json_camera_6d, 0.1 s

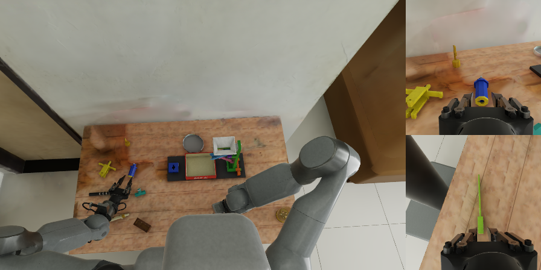R 54 378 1159, -24 52 82, -37 -83 41, 22. L -366 209 1266, 20 -60 78, 98 20 -10, 37. Camera 1272, 0 -44 -90
{"right": {"position": [0.054, 0.378, 1.159], "rotation": [-0.898, 0.200, -0.392, -0.367, -0.833, 0.415], "gripper": 0.022}, "left": {"position": [-0.366, 0.209, 1.266], "rotation": [0.091, -0.778, -0.622, 0.975, 0.196, -0.104], "gripper": 0.037}}

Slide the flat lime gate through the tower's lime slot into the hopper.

{"right": {"position": [0.055, 0.380, 1.160], "rotation": [-0.897, 0.203, -0.393, -0.369, -0.833, 0.412], "gripper": 0.023}, "left": {"position": [-0.366, 0.209, 1.265], "rotation": [0.092, -0.778, -0.622, 0.975, 0.197, -0.102], "gripper": 0.037}}
